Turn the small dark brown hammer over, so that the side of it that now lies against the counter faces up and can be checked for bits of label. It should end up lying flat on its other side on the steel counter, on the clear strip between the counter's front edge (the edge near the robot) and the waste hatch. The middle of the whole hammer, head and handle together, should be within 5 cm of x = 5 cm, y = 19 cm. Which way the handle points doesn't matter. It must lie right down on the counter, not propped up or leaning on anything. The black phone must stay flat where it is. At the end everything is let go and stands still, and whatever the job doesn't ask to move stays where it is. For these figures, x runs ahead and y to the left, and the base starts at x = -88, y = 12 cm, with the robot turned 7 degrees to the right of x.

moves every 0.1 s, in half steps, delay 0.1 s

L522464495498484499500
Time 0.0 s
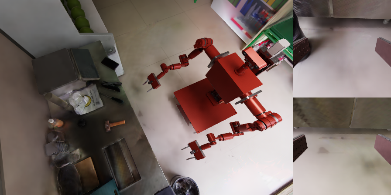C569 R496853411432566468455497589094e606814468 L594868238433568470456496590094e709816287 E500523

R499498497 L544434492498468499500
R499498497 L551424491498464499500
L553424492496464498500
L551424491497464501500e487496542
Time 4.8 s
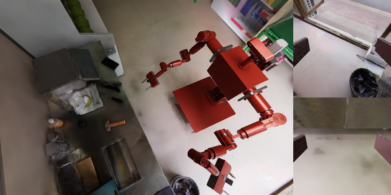C569 R492852417431566471458496591094e605797471 L623735199568557454444499417094e626721255 E500523

B516490484
B516489484
B516489483
B516489483
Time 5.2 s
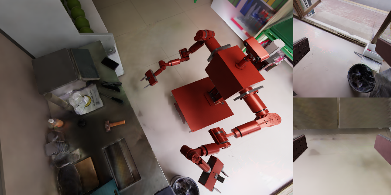C569 R488852425430566473461496592094e603797474 L611735202566557451441499419094e616721258 E500523

B516490483
B516490483
B515490484
B515490484
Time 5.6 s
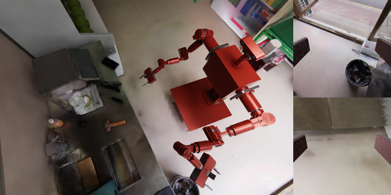C569 R485852431429566476464496593094e601797477 L601735204564557449439499421094e608721261 E500523

B516489484
B516489484
B516489483
B516490483
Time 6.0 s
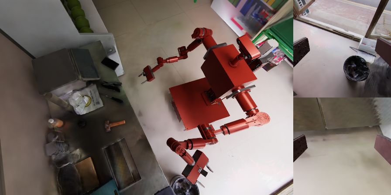C569 R481852438428566478467496594094e600797480 L591735208563557447436499423094e599721264 E500523

B516490483
B516490484
B516490484
B516490484
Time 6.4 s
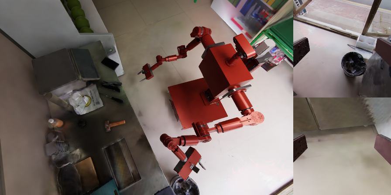C569 R478852446428566481471496596094e598797484 L578735212561557445434499425094e589721268 E500523

B516490483
B516489483
B516489483
B516489483
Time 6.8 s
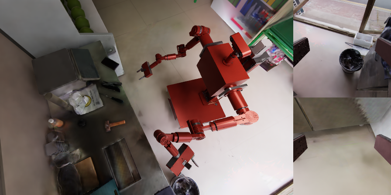C569 R475852453427566483474496596094e596797487 L569735216559557443431499427094e581721271 E500523

B516490484
B516490484
B516490484
B516490483
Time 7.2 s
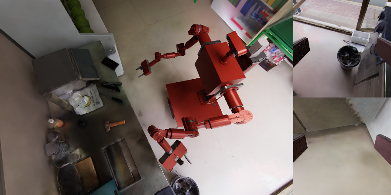C569 R472852461426566485477496597094e594797491 L557735221557557441429499430094e572721275 E500523

B515490483
B515490484
B515490484
B516490484
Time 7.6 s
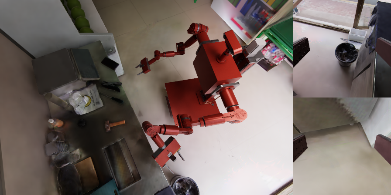C569 R470852469426566488481496598094e593797494 L547735225555557439426499432094e563721280 E500523

B516490483
B516490483
B516489483
B516489483
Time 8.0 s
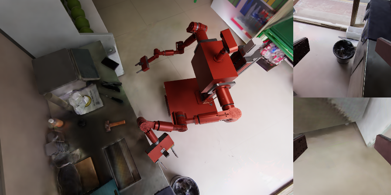C569 R468852475426566490483496599094e592797497 L538735230553557437424499435094e556721284 E500523

B516490484
B516490484
B516490484
B516490484
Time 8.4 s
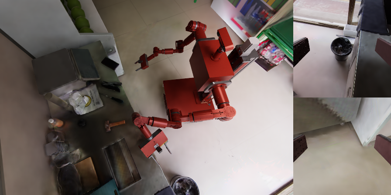C569 R466852484425566493487496599094e591797501 L527735236551557436422499437094e547721289 E500523

B516490483
B516490483
B516490483
B516490483
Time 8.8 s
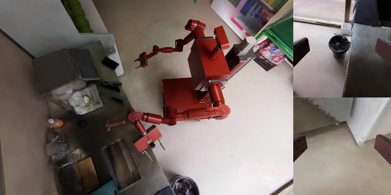C569 R465852491425566495490496599094e590797504 L518735241549557434420499440094e539721294 E500523

B516490484
B516490484
B516490484
B516490484
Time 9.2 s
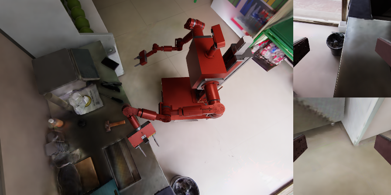C569 R464852498425566497493496600094e589797508 L508735247547557432418499442094e532721299 E500523

B516490483
B516490483
B516490483
B516490483
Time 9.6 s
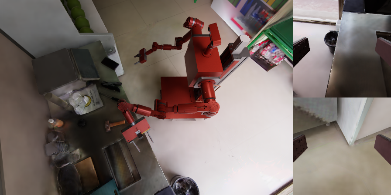C569 R462852507425566500497496600094e588797512 L498735255544557431416499445094e523721305 E500523

B516490484
B516490484
B516490484
B516490484
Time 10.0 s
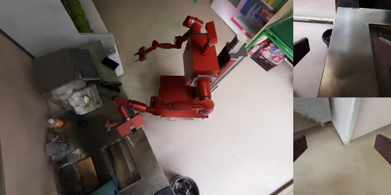C569 R462852514425566502500496600094e587797515 L490735260542557430415499448094e516721310 E500523

B516490483
B516490483
B517490483
B517490483
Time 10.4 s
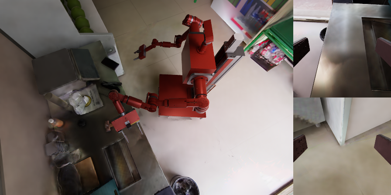C569 R461852522425566505503496600094e587797519 L481735267540557428413499451094e509721316 E500523

B517490484
B516490484
B516490484
B516490483
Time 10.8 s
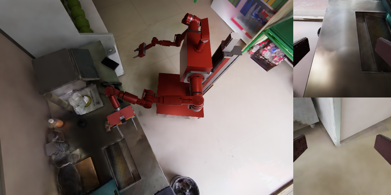C569 R461852529425566507507496600094e586797522 L472735275537557427411499454094e502721323 E500523

B516490483
B516490483
B516490484
B516490484
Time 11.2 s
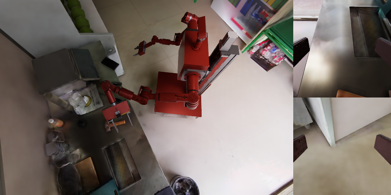C569 R461852537426566510510496599094e586797526 L463735283535557426410499457094e495721330 E500523

B516490483
B516490483
B516490483
B516490484
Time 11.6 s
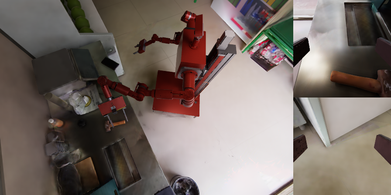C569 R461852545426566512513496599094e586797530 L455735290532557425408499460094e488721336 E500523

B516490484
B516490484
B516491483
B516491483
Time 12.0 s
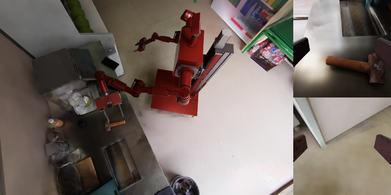C569 R461852554427566515517496599094e585797534 L446735300530557423407499463094e481721344 E500523

B517491483
B517490483
B517490484
B516490484
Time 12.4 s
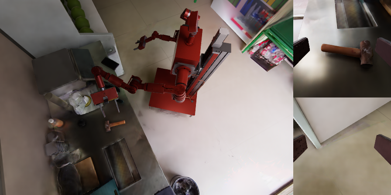C569 R462852561427566517520496598094e585797537 L439735307527557423406499466094e475721351 E500523

B516490484
B516490483
B516490483
B516490483
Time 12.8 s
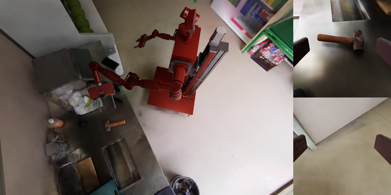C569 R463852569428566520523496597094e585797541 L432735316525557422405499469094e469721358 E500523

B516491484
B516491484
B516491484
B516490484
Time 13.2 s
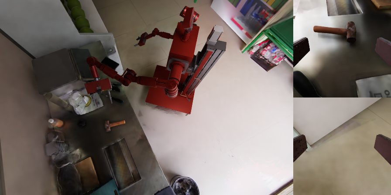C569 R464852577428566522527496596094e586797545 L424735326522557421404499473094e463721367 E500523

B516490483
B512493488
B508496493
hold
